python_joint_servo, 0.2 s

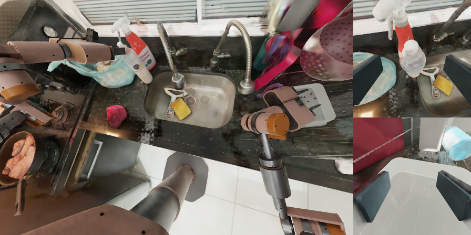R joints 125 -78 -116 -89 -40 94 65, 565 -487 241, 53 -76 -39, -82 -57 0, 57. L joints -141 -68 149 -119 -20 97 -57, 593 235 423, 70 -12 -71, -18 -98 0, 78. Camera 303 -149 752, 21 25 -95, 22 -96 -20
right.servo_j([2.174, -1.357, -2.024, -1.554, -0.695, 1.635, 1.127])
right.gripper.move(0.057)
left.servo_j([-2.461, -1.194, 2.602, -2.080, -0.351, 1.688, -1.002])
left.gripper.move(0.078)

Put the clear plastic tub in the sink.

right.servo_j([2.178, -1.375, -2.029, -1.551, -0.700, 1.647, 1.128])
right.gripper.move(0.060)
left.servo_j([-2.462, -1.191, 2.602, -2.084, -0.345, 1.688, -1.003])
